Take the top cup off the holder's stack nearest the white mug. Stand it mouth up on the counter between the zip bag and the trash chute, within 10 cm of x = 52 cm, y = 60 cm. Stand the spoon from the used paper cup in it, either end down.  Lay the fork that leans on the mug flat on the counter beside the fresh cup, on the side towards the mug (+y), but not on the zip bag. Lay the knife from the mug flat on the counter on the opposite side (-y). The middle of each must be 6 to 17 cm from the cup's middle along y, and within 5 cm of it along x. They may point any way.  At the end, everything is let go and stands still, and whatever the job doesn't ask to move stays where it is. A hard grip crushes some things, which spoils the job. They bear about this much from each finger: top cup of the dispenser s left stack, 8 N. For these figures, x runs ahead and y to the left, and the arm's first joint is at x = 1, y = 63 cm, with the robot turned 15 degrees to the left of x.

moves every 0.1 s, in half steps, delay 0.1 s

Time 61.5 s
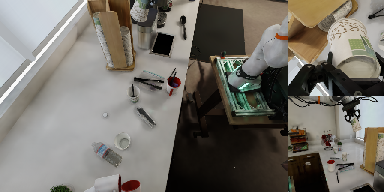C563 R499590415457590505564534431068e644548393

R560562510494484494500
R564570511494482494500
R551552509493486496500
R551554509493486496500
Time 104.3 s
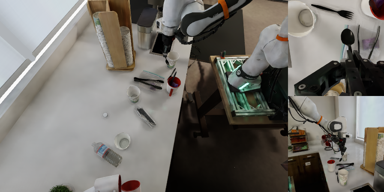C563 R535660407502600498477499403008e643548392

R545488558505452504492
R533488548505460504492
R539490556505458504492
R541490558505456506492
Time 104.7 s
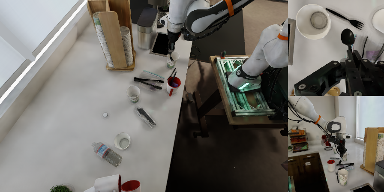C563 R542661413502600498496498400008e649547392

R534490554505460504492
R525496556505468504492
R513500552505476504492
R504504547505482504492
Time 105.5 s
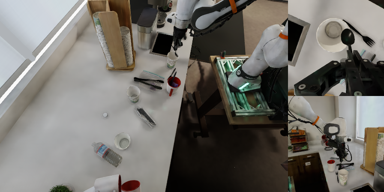C563 R552664424502600498514498401008e653545393

R486498531505490504492
R487498529503490503492
R487500529503490503492
R484496526503492503492
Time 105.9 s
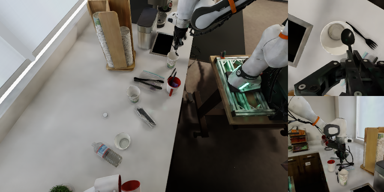C563 R553665426501600498517498401008e654545394

R480494523503494503492
R480492519503494503492
R478492516503494503492
R478492516503494503492
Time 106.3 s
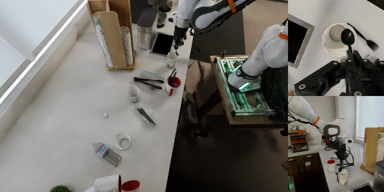C563 R554666427501600498517498401008e654545394

R478492516503494503492
R479492514504494501492
R482494511
R485496508
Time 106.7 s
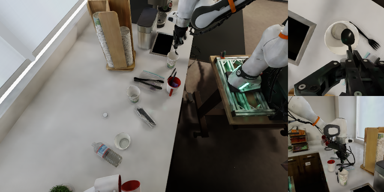C563 R552665428499600499519499402008e653546394

R490500505
R497504503
hold
hold
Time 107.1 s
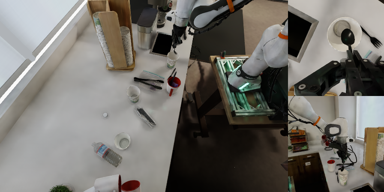C563 R550665429500600500520500402008e652546394

R504498499
R504496499
R505496497
R505496497
R505498497
R505496497
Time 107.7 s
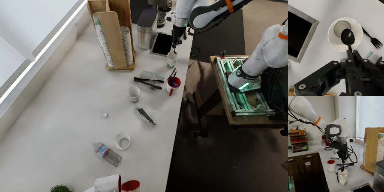C563 R550665429500600500520500402008e652546394

R502496499
R502496499
hold
hold
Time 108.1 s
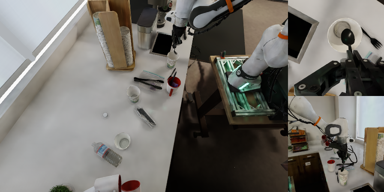C563 R551665429501600500520500402008e652546394

hold
R502526499
R502554499
R502582499
R498606499
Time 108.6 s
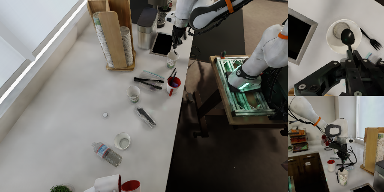C563 R552668429502600500520500402008e650547395

R496612501
R493590502
R493578502
R491564503500502506492
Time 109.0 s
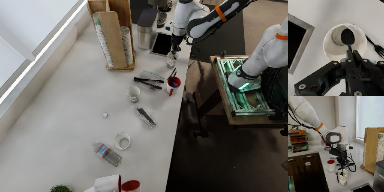C563 R552681428503600500520499402008e644549397

R491556503500502506492
R493552502500502506492
R494548500
R494542500
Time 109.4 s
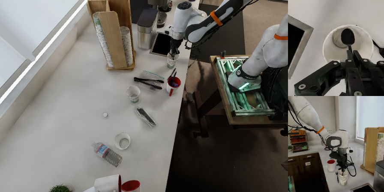C563 R552687429502600500520500402008e640550398

R494538500
R494536500
R494536500
R494536500
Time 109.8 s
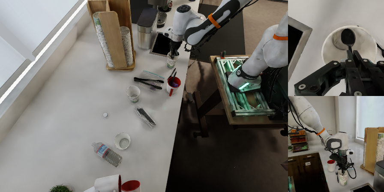C563 R552690429502600500520500402008e638551399

R494530500
R494524500
R494518500
R494514500
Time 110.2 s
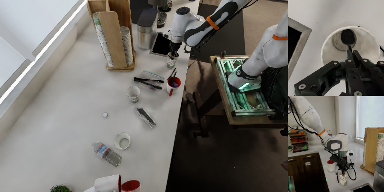C563 R552692429502600500520500402008e636552399

R496514499
R499510498
R499506496
hold
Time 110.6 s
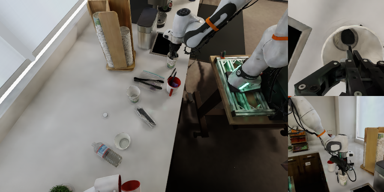C563 R551694429500600500519500402008e636552399

hold
hold
hold
hold
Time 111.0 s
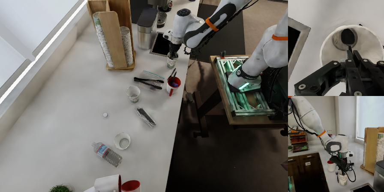C563 R551694429500600500519500402008e635552399

hold
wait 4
R502498501500500500514
R502498501500500500511
R502498501500500500510
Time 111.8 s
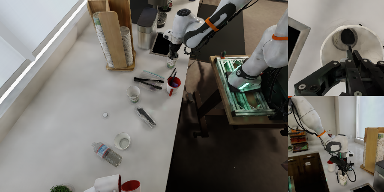C563 R551694429500600500519500402016e635552399

hold
hold
hold
hold
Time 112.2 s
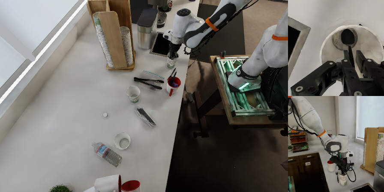C563 R551694429500600500519500402018e636552399

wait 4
R502478501
R502456501
R502420501
R506394500
R506388479502490492511
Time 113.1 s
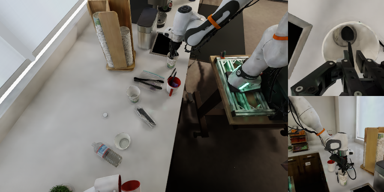C563 R550686429499600500519500402018e641550398

R506392460506480487511
R503422436512468483509
R501450423515460477500
R498472416518456476500
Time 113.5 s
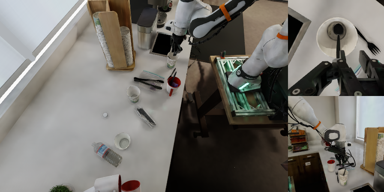C563 R551672420503600502532501405030e648547394

R495482419520454475500
R494484423520454475500
R491482426520454475500
R489482428520454477500
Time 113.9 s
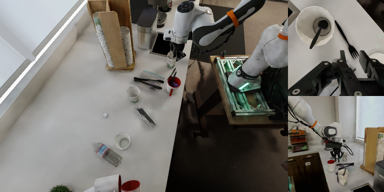C563 R553670405512599511553503416030e649546390

R486482429520454477500
R480488427520454477500
R477494432520458477500
R474500448518468482500
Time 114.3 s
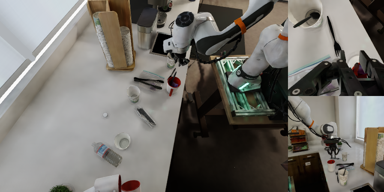C563 R553667392518596522572502431030e647547387

R471508460515474486500
R469512472514480488500
R469512478512484489500
R470512481511486491500
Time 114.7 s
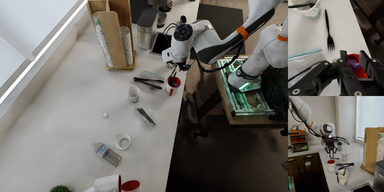C563 R552668384520594527580501440030e643548385

R472510483511490493500
R472508487511490493500
R474506490510492495500
R474506490510492495500
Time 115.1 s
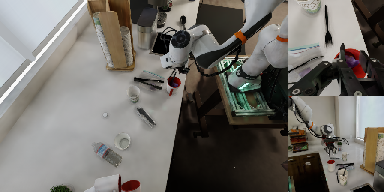C563 R551669381521593529583499444030e640549385

R476506490512492495500
R476506490512494495500
R478504495509496497500
R479502502509498499500
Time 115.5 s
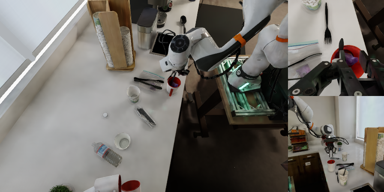C563 R550670378521593531584498446030e639550384

R479500506509498499500
R481500509509500499500
R481500509509500499500
R481500509509500499500
R482502505507500498500
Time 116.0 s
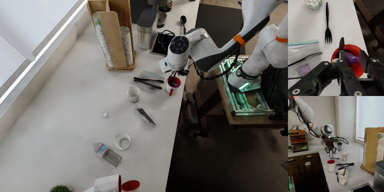C563 R549670379521592532585499447030e637551384

R487504500
R492504498
hold
hold
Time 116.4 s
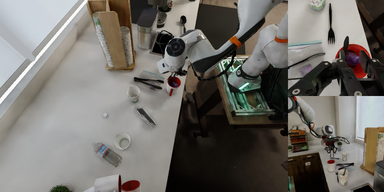C563 R547671379522591534585499447030e635552384

R504496501
R504496501
R504496501
R504496501
R504496501
R504496501
R504496501
R504496501
R504498501
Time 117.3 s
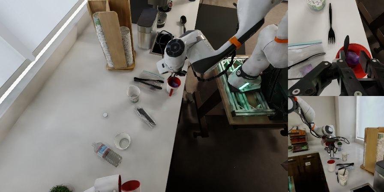C563 R547670379522591534585499447030e635552384

R504500501
R506500502
R506502502
R504502501
hold
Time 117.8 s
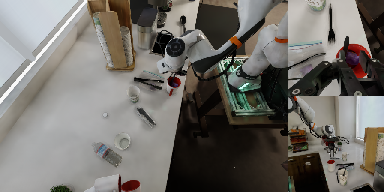C563 R548670379522591535585500447030e635552384

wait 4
R502518507
R506534514
R508550521
R506558523499498504500
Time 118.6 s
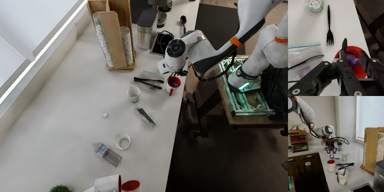C563 R550672380523591535585499447030e635552384

R499558523
R495546515
R492542512
R489536509
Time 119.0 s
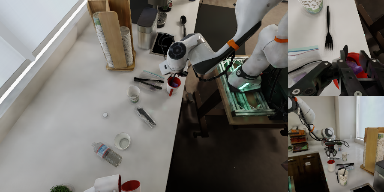C563 R552678383523591535585499448030e635552385

R489536509
R489534509
R489534509
R489534509
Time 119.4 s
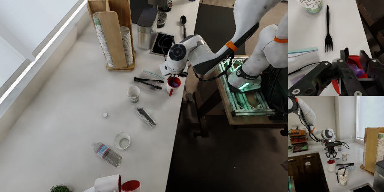C563 R553681384523591535585499448030e634552385

R487534509
R486530506
R486524506
R484520504
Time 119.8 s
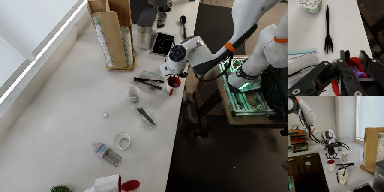C563 R553683385523591535585499448030e633553385

R484516504
R482516503
R484516504
R487514502
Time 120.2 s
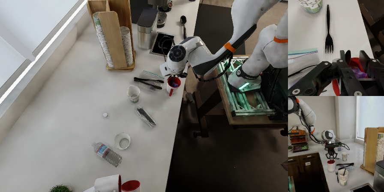C563 R552684385522591535585500448030e633553386

R491510501
R492506500
R494500498
R494496498
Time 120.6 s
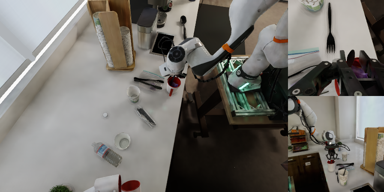C563 R552686385521591534585500447030e632554386

R494496498
R496496499
hold
hold
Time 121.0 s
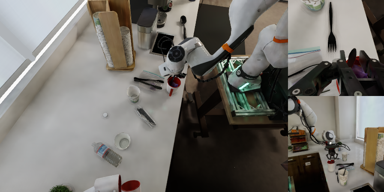C563 R551685385521592534585500447030e631554386

hold
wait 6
R502498499501500498470
R502498499501500498470
R502500499500500500473
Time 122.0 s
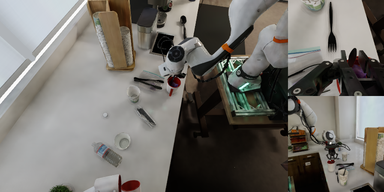C563 R551685385521591534585500447018e631554386

R502500499500500500482
R502500499500500500490
R502500499500500500490
R502500499500500500490
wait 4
R505476506
R507450511
R513408519
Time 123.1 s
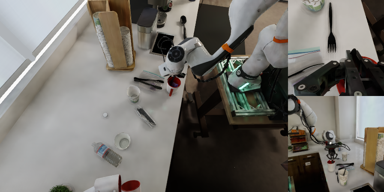C563 R551684386522591535585500447010e633553386

R516372524
R520350529
R526342531494500500490
R528382551486496504490
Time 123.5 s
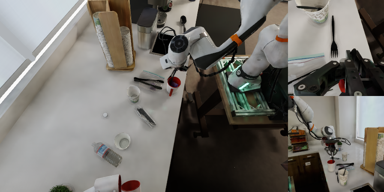C563 R552666390522590537585502447010e642549386

R530424568477494508490
R533462583472492508490
R535492592469492512490
R530508593466490515490
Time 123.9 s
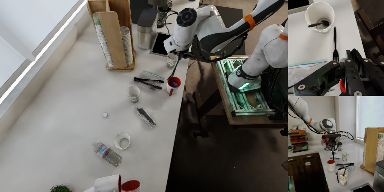C563 R555655401519594529586499449010e653546387

R527514590466490517490
R522512565473492515490
R518510564474490517490
R516508565471490518490
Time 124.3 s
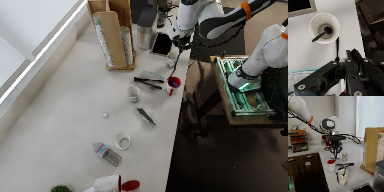C563 R559657415515597517588495452010e658544389

R516510576469490520490
R516506565476492518490
R514506571475492520490
R512508571475490520490
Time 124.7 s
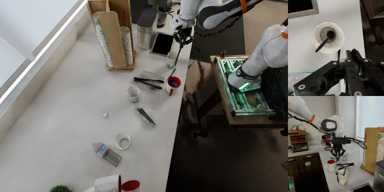C563 R561659426510599505589494456010e660544391

R513508579471490520490
R511506568478492518490
R506510575477492520490
R503512578475492520490
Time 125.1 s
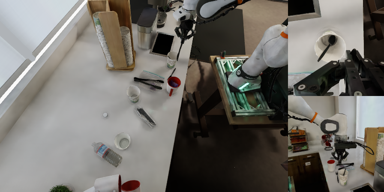C563 R565660436504600493591493460010e660544394

R500516588473492519490
R497512579478494516490
R496512582478492516490
R498510583474492515490
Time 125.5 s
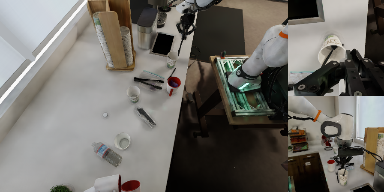C563 R567662447498598482593496463010e657545398

R499508592472490517490
R498506581477492514490
R499510585477492514490
R498512587475492513490
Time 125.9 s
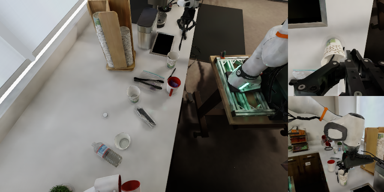C563 R570663458494595471594496467010e652547404

R498512596472490517490
R495512584477492514490
R494536575479494513491
R490558562482494511490
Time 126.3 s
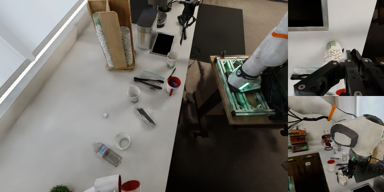C563 R572665469491591460596497471010e645552412

R489576555484494512490e431556562
R489560543488496511491e446544548
R489568530491498510490
R487572517496498507490
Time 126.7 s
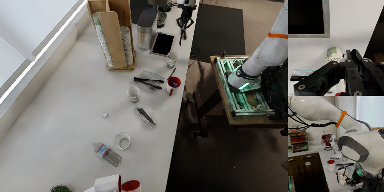C563 R572676474490588454596497473010e637557418

R485582508498498508490
R484570510500500508490
R483578514503502509490
R483584514504502507490
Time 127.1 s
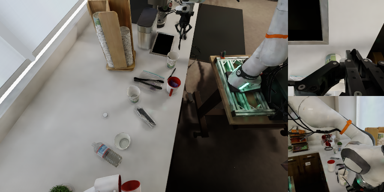C563 R572687473491587451597496474009e632562422

R485590514504502507490
R486578512504502507491
R488572513504502507490e486530531
R487562515503502509491e493526531
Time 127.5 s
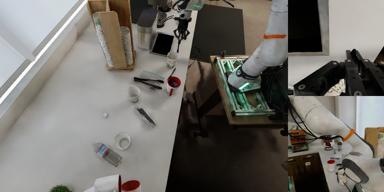C563 R572698472491587451597495474009e628566425

R487554517503502509490
R490546520503502509491
R490538520503502509491
R488532519503502509491
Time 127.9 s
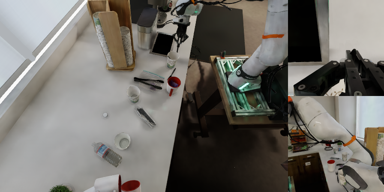C563 R572705472492587451597495475009e626569427

R488528519503504509490
R488526519503504509491e509510524
R488526519503504509491e513510527
R490524520503502509491
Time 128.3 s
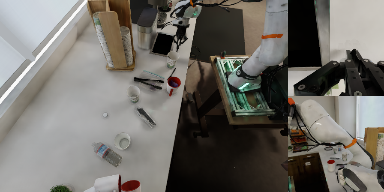C563 R570709471490586451597496474009e626571429

R495520522504502507491
R497514522506500506491
R498510520506500506491
R498508520505500506491
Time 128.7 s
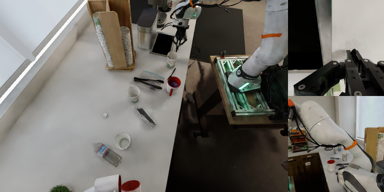C563 R570711471489586451596497474009e626572431

R498506520505500506491
R498506520505500506491
R499506516505500504491
R499504510
